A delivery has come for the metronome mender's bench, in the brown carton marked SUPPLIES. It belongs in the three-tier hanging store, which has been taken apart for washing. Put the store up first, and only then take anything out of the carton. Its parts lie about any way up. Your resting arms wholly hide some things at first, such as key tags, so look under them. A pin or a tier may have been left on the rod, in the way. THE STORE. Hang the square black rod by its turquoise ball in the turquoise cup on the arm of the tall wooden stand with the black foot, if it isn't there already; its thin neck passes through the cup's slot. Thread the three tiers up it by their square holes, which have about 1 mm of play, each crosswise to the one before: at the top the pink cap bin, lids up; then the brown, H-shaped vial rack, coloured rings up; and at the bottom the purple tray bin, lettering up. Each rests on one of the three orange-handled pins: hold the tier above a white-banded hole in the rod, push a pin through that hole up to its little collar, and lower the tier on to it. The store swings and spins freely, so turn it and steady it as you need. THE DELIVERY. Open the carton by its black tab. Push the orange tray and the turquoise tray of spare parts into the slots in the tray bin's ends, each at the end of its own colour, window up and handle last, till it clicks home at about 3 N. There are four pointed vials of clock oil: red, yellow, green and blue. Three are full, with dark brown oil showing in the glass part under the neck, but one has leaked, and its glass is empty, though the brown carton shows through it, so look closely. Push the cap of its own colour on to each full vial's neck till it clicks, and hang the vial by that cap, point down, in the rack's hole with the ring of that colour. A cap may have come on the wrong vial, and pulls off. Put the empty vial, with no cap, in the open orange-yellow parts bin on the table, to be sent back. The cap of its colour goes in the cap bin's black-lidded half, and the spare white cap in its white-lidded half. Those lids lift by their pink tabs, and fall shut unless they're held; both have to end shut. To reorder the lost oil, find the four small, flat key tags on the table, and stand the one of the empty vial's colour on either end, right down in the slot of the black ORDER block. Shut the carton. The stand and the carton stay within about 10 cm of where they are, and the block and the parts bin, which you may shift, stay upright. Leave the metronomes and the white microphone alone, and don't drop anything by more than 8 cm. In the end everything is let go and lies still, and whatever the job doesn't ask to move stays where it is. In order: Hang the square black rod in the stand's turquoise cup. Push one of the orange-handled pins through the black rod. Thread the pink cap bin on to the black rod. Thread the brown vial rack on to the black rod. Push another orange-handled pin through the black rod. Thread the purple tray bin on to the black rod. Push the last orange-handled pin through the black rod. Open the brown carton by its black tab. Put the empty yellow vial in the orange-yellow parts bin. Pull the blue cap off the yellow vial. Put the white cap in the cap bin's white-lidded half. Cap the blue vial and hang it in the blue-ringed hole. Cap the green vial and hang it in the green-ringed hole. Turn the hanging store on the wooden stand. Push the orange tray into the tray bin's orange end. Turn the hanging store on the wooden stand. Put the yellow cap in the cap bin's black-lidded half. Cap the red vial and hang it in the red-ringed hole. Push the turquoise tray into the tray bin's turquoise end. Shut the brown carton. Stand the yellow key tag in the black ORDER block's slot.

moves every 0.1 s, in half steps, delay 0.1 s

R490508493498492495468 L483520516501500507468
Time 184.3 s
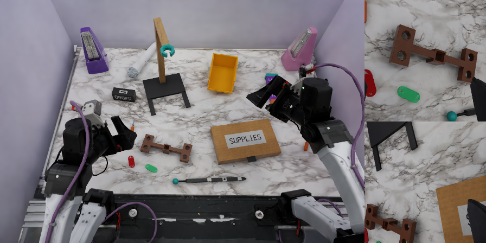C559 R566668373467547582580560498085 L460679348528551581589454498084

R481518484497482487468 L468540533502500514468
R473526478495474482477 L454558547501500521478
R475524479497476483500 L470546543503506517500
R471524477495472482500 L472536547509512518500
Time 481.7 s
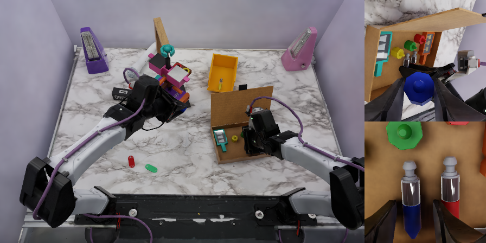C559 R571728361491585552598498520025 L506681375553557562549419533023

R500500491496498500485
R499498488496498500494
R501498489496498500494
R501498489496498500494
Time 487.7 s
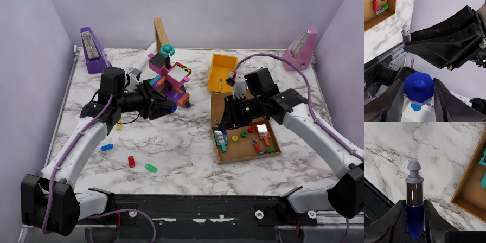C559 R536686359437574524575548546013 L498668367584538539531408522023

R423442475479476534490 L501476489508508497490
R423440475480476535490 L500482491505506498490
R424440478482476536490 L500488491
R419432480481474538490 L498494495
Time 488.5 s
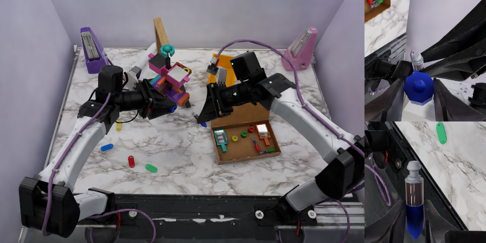C559 R517671357418557504551570550013 L498665366586536537531407518023

R492480489495492511490
R496484491496494509490 L509506496
R495486493496494507490 L516512490498496499490
R494486490496494507490 L521514486
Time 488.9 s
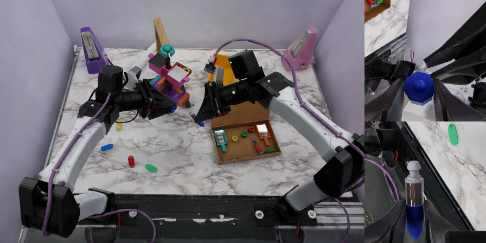C559 R516669356416555502548572550013 L498664366586536537531407518023

R494486490496494507490 L520520487497494501490
R494486490496494507490 L518520491497494501490
R494486490496494507490 L513518496497494501490
R494486490496494507490 L514514494
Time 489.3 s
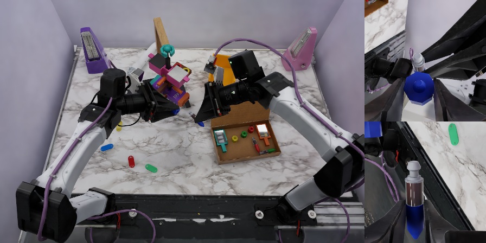C559 R516669356416555501548572550013 L501664363586535537531406517023

R495488493496494507490 L514510494499496502490
R497492496497496505490 L512512495
R498496499 L509514500
L505516503
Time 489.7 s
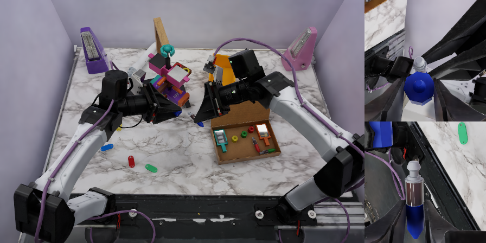C559 R515667355414552498544574551013 L502663361586535537531406516023

L505518503
R500504504 L505518503
R500506504 L505518503
R500506504 L505516503
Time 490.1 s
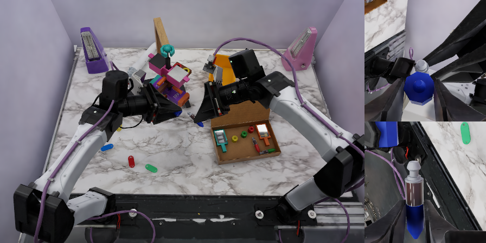C559 R515667354414551498543575551013 L502664361586535537531406517023

R501504503 L503510504
R501504503 L501504503
R499504502
R499504502
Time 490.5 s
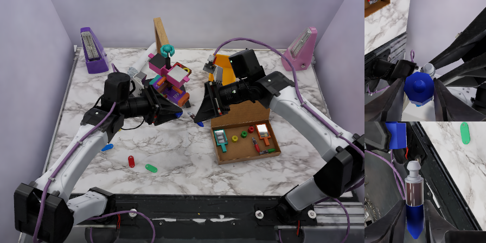C559 R515667355414551498543575551013 L503666361585536538531407518023

hold
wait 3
L497492514503504499490
L496486530505506498490
L505488538504504497490
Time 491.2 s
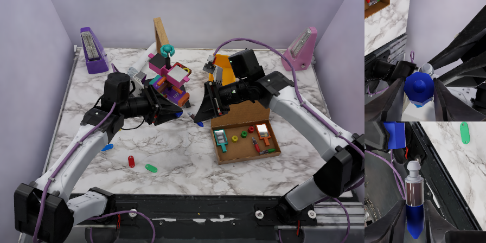C559 R515667355414551498543575550014 L503666362585536538531407518023

L517486542503502499490
L524484532
L527480527505500498490
L524486514
